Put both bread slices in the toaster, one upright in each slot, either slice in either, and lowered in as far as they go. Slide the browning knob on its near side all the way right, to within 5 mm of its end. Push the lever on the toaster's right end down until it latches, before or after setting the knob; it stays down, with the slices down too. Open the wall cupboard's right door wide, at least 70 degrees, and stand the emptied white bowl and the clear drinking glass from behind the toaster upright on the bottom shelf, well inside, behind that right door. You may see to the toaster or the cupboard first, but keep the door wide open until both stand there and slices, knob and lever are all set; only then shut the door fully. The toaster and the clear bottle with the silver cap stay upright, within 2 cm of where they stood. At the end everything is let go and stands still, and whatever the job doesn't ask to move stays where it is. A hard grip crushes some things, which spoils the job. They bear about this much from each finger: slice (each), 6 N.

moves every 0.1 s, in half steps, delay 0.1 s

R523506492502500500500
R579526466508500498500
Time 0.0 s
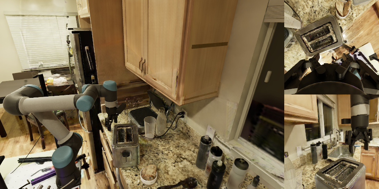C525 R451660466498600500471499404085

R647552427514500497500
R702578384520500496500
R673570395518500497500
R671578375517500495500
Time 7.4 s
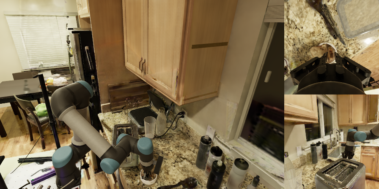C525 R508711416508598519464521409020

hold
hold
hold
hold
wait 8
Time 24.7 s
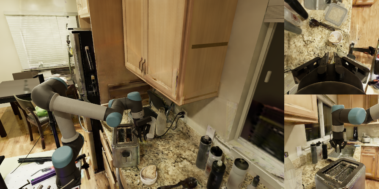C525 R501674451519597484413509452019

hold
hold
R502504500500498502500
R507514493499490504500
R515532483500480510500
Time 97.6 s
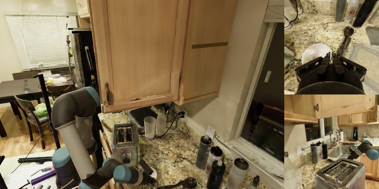C525 R516719414558571541558500418007

R500452500
R502462500
R502474498
R502484498
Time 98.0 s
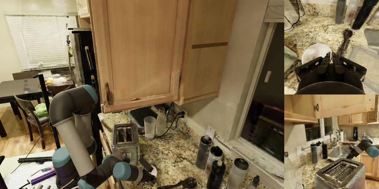C525 R516714414558571541558500418007

R502492498
R502496500
hold
hold
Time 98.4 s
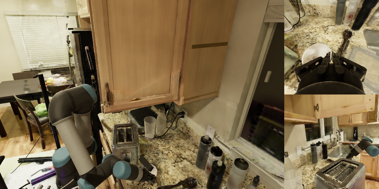C525 R516712414558571541558500418007

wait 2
R502494508
R510480533498498500493
R522454573494496503493
R534422622492494502493
R538388674490494502493
R535352725489492498493
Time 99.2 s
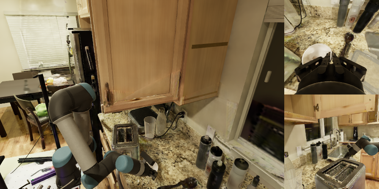C525 R519707421557572540559499419007

R524376687493494497493
R510352720495494493493
R489326749498494488493
R485356705498496490493
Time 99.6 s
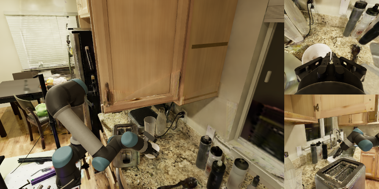C525 R522691446556573539561496421007

R460328736502496487493
R464370674502498489493
R438340706508498486493
R446378655506498489493
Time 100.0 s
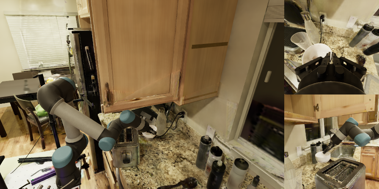C525 R519673472559570540562493422007

R418348685511498486493
R390326702517496482493
R405356663514498487493
R384344667520496486493
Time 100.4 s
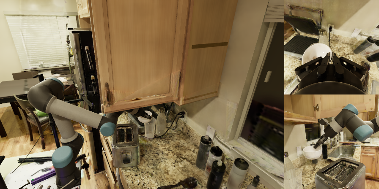C525 R510655494562565544562493422007

R377348652520496486493
R378358636522496488493
R394384606518498490493
R426420571513498493493
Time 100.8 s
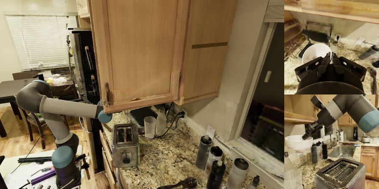C525 R497637513565558549563495423007

R455452541507498497493
R478476521
R490488510
R494496503
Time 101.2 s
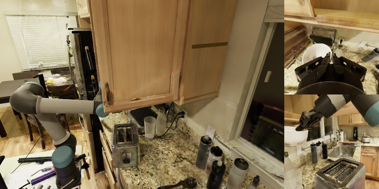C525 R489629520566554552564497423007

hold
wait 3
R506494499500502502493
R522474500499506504493
R544444498498510509493
